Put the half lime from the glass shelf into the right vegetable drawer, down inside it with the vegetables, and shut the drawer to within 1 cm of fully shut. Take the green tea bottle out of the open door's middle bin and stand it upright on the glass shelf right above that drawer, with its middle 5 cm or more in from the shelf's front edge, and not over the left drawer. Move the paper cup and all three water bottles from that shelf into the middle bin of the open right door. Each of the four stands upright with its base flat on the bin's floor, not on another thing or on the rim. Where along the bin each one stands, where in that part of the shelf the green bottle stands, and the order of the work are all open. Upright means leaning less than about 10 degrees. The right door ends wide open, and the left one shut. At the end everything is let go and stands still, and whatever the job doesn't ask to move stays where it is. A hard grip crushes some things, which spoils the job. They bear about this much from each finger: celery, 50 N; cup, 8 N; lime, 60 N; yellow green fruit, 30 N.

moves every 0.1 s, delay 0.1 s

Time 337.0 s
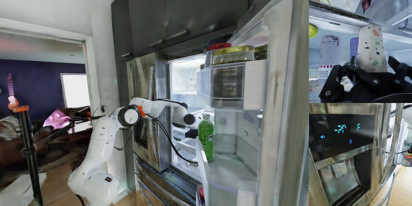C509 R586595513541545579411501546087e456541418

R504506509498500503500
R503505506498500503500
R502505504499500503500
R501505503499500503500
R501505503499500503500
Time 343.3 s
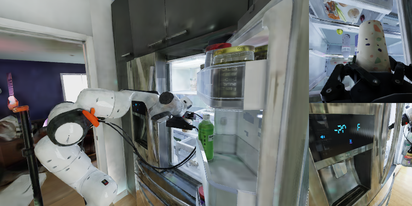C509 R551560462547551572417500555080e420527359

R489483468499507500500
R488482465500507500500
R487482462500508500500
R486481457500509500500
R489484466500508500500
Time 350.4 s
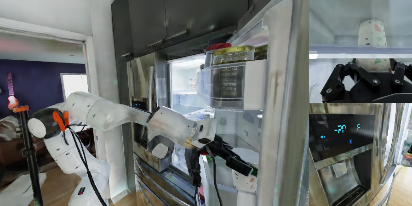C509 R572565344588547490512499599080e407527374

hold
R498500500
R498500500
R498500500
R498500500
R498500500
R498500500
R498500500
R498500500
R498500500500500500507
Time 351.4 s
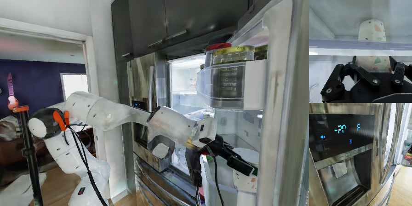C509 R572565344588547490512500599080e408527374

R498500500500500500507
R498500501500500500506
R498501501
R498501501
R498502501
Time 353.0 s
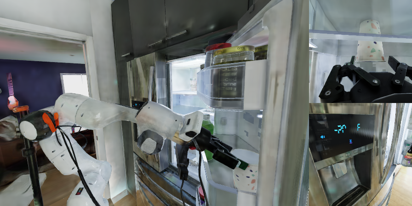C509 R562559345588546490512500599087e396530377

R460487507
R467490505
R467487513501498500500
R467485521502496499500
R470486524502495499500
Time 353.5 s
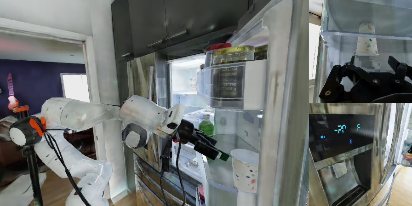C509 R549553348589545491509501600087e382537380

R474485533502492498500
R479484541502489497500
R483484548501486496500
R488489539501488497500
R490490539501488498500
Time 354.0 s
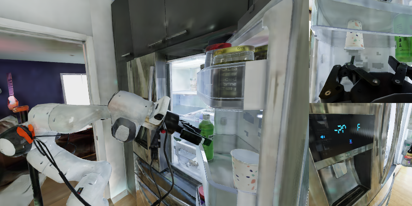C509 R542547361591541502498501600087e372544377

R490490539501487498500
R491488544501485498500
R493491536502488498500
R494493538502488500500
R496495540501487501500
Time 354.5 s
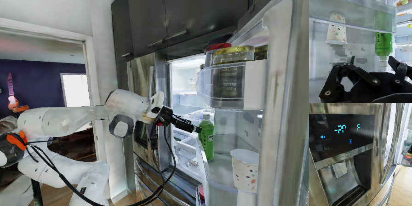C509 R539543374592538512486502599087e369548370

R497495546501486502500
R499495539501488502500
R502496541501489503500
R504497543500489504500
R507497549499488505500
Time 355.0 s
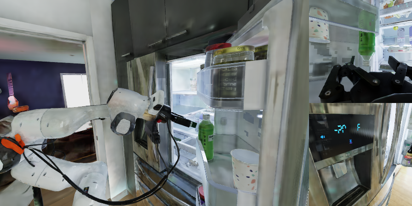C509 R537543388589539524473503596087e369549364

R508497540499490505500
R512498541499491506500
R514500543499491507500
R515501549498490508500
R514499541499492507500
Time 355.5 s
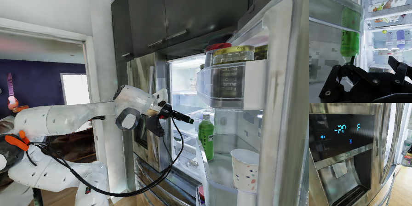C509 R538544402584544532462504592087e373546361

R515499542499492507500
R515500544499491508500
R516501550498490509500
R514500542499492507500
R517501543499492507500
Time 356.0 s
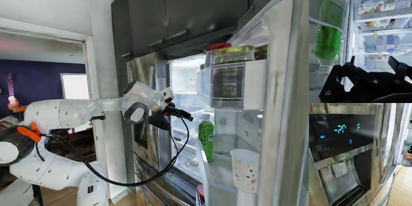C509 R540547417576551539452504588087e382540360

R519503544499492507500
R521505548498492508500
R519503541499493507500
R522505541498493507500
R525507542498493507500
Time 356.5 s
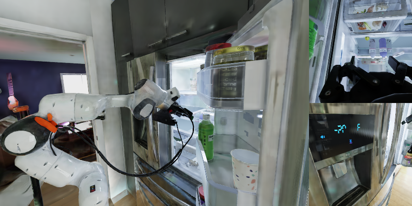C509 R544550432569558544444503583087e393533362

R527510546498493507500
R524508538498494506500
R528510538498495506500
R530512538498495506500
R533514541498495507500
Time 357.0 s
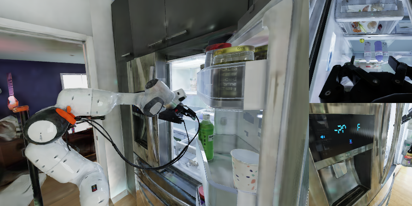C509 R551555444562563546439503579087e405528366

R529511535499495506500
R532514534498496505500
R535516533498496505500
R538519534498497505500
R533515529499497505500
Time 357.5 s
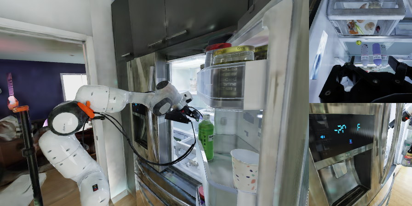C509 R560561454557568547436502576087e417525373

R536517528499498504500
R539518527499498504500
R542521528498499504500
R537517524499499503500
R538519525499499503500
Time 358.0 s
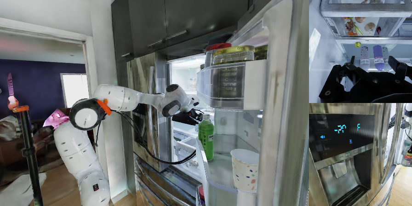C509 R569568460554571546435501576087e428525380

R540520525499499503500
R543522527498499503500
R537518523499499503500
R539521525498499503500
R540522526498499503500
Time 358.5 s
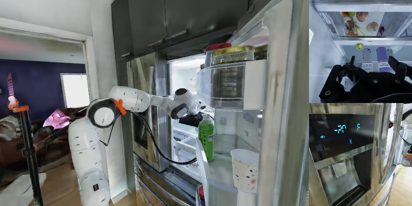C509 R580576466552573544435501576087e441526388

R543524527498499503500
R536520524499499503500
R538522524498500503500
R540523524498500503500
R541524525498500503500
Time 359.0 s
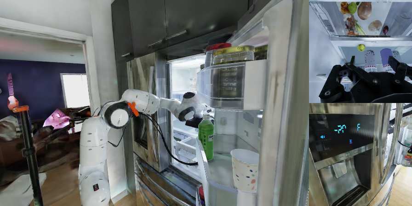C509 R591584472550575543434500575087e452531395

R537521523498500503500
R535520522
R531517519
R528515517499500502500
R524513515
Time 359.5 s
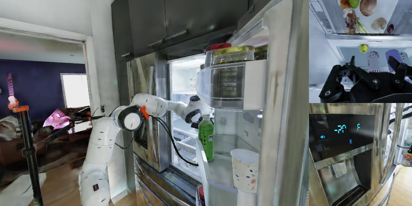C509 R602591478548577541434501575087e463537402

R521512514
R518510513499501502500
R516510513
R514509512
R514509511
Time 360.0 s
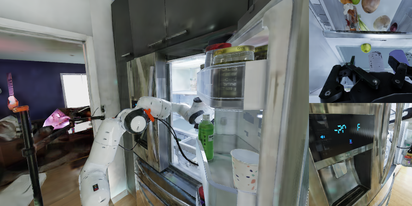C509 R607594480548578541434501575087e468542405

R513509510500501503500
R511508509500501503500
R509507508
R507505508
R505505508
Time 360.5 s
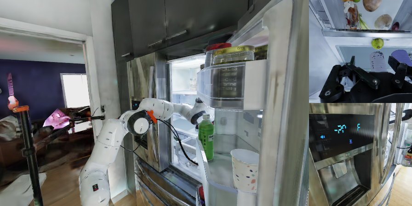C509 R609595481547578541433501575087e471544406

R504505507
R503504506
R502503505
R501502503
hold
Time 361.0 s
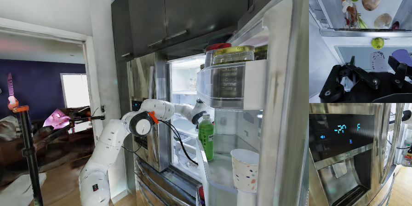C509 R611596483546579541434500575087e473546407

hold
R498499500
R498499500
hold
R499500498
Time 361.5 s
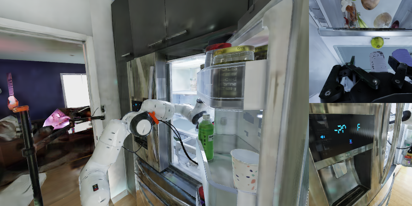C509 R611596483546579541434499575087e473546408

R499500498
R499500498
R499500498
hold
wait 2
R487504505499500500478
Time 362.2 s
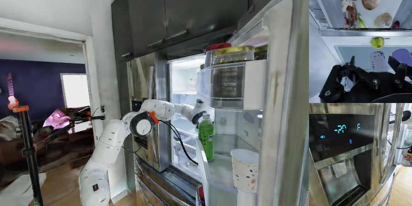C509 R611596483546579541434500575087e473546408

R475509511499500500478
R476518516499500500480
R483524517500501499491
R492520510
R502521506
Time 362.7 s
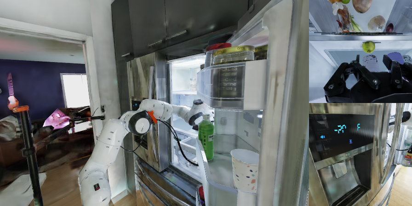C509 R605601489544580541434498575065e471545409

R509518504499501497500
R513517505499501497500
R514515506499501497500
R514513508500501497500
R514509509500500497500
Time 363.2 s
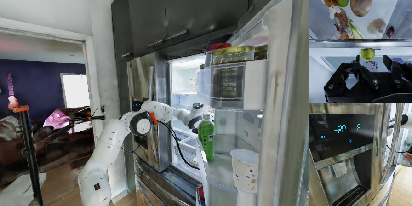C509 R605608490544580540434498575065e472547411

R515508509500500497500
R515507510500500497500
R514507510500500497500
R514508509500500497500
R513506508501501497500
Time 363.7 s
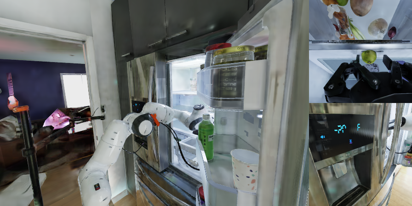C509 R607610491544580540434499575065e474549412

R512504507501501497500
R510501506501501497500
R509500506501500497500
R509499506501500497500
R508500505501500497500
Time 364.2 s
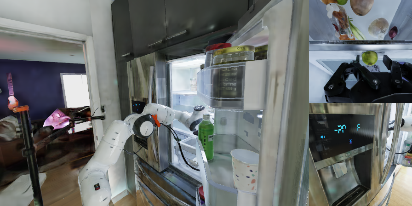C509 R608612492545580540434499575065e475550413

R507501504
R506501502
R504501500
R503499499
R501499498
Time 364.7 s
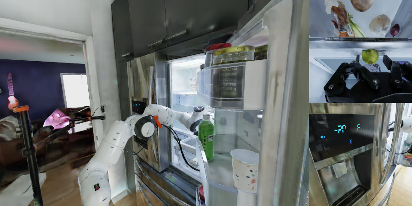C509 R610612493546579541434500575065e476551413

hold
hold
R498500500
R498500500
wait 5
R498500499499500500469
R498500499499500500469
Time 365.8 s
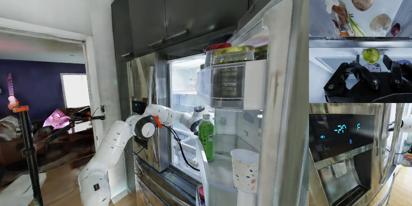C509 R610612493547579541434500575063e476552413

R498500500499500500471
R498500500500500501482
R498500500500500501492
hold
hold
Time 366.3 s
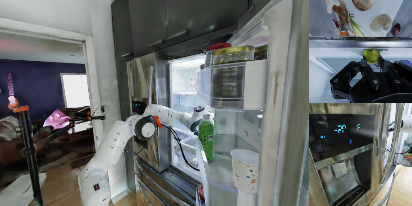C509 R610612493546579540434500575034e476552413

hold
hold
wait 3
R500494500
R500488500
R501481500
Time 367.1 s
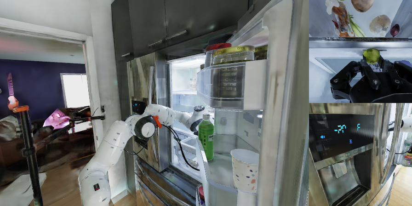C509 R609611493545579540434500575034e476551413

R502477500
R502482499
R503489499
R503495499
R504499499
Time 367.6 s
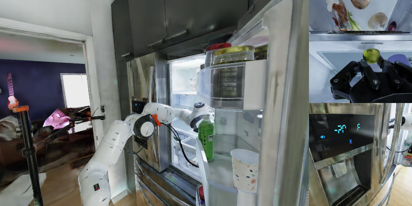C509 R609606493545579541434499575034e475550412

R504499499
R504499499
R504499499
R503499500
R503500500
R502500501
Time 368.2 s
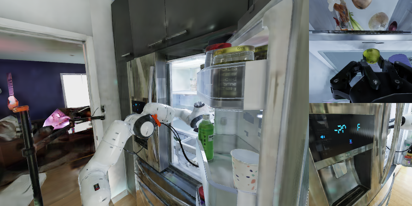C509 R609605493546579540434499575034e475550412

R502501501
R502501501
R502501501
R502501501
R502501501
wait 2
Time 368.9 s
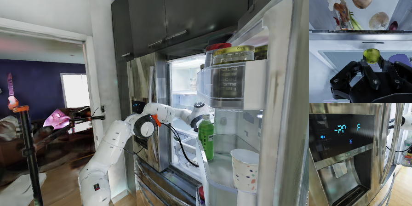C509 R609606493546579540434500575034e475551412

hold
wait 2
R487496493498500502500
R473492487495499505500
R459491482492497509500
R446490478490495513500
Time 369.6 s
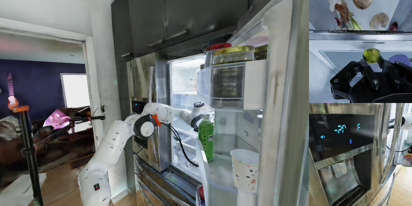C509 R607605492544581538434501575034e474549412

R452491480492496511500
R449496480491494514500
R446503480490493516500
R446516483488491520500
R450523487487490521500
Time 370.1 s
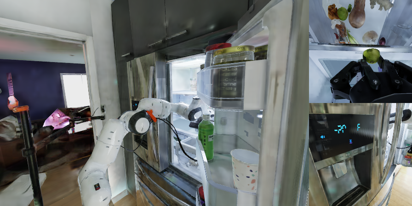C509 R594603487529591531430498571034e470545410

R461533495489491520500
R473540502490492518500
R486532505494493512500
R494536508495494511500
R496537509496495511500
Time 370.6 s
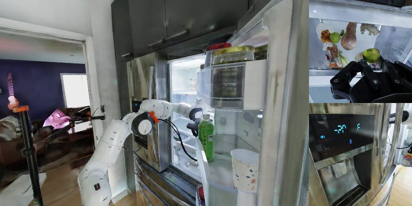C509 R582615485506598519427491568034e473549412

R496539510496495510500
R497542512497496510500
R498542512499497508500
R499541512500497506500
R499539511501498505500
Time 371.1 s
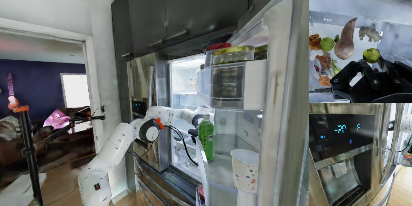C509 R581634488496599512426488566034e481560418

R499534511502498504500
R500524510502498502500
R500519510503498501500
R499515509503499501500
R498513508503499501500
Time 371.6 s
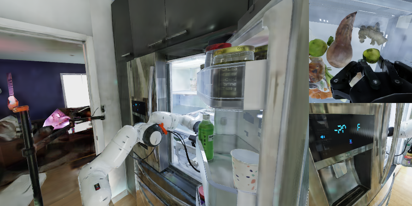C509 R581644490493599511426488566034e484566420

R497510507503499501500
R497509506503499501500
R496508506503499501500
R496509505503499501500
R495509505503499501500
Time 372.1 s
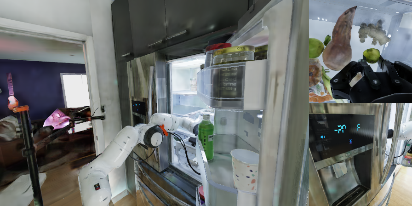C509 R581649491494599511426488566034e484568421

R494510505503499501500
R494508504503499502500
R493505503502499502500
R494502503502499502500
R494500503503499501500
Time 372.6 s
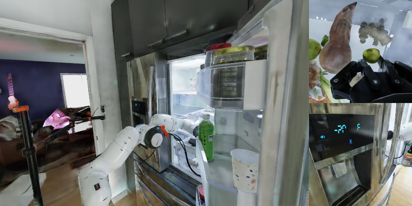C509 R581652491494599512426488566034e485569421

R494499503503499501500
R494499503503499501500
R494499502502499502500
R495498500
R496497499
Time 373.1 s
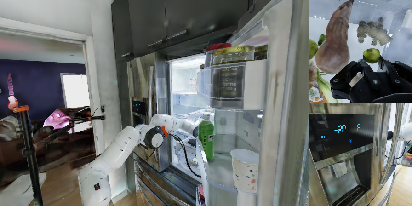C509 R581653493493599513426486566034e485568421

R497497498
R497497498
R498498499
hold
hold
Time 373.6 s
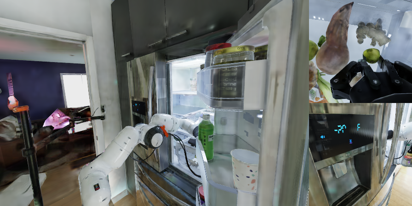C509 R580652492493599514426485566034e485568420

hold
hold
hold
hold
R500500500500500500514
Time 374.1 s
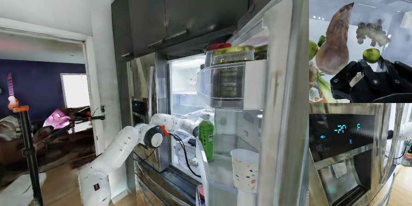C509 R580652492492599513426485565034e485567420

R500500500500500500514
R500500500500500500512
hold
hold
hold
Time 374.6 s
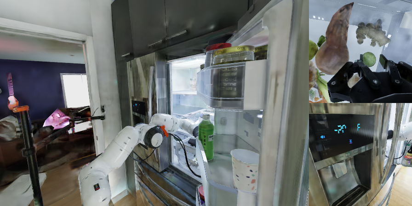C509 R580652492492599514426485565049e485567420

hold
hold
hold
hold
hold
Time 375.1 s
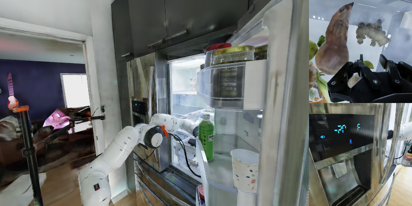C509 R580651492492599514426485565049e484567420

R502483497
R503465495
R504449493
R506438491
R504434487502501497500
R503433484503501494500
R496434477504502490500
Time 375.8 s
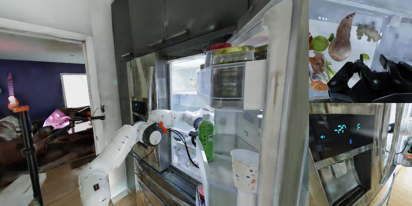C509 R581633490494599515425485565048e482562417

R488434470505503486500
R476442461506504484500
R463450452507505482500
R453470448505504485500
R443495445503504489500
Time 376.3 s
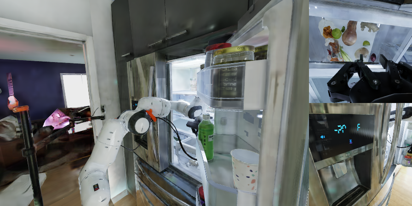C509 R581604482514595527426492567048e468543407

R447524455499503496500
R452535460498502497500
R460526465500502493500
R464511465502503490500
R464500465503503489500
